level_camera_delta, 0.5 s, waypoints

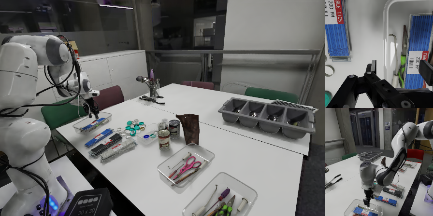R -553 524 1052, 4 100 -1, -88 4 47, 69. Camera 627, -3 41 91, 100 7 0

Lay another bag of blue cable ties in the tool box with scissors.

R563514379501499505501
